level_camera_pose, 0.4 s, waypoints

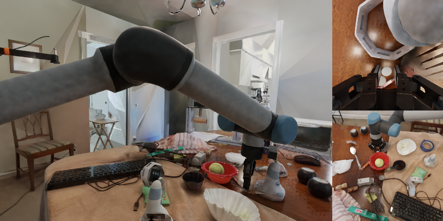R 323 334 612, -6 100 3, -55 -1 -84, 25. Camera 354, 0 9 100, 100 -2 0
R581584403494600503445499416025

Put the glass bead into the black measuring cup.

R581584403494600503445500416000
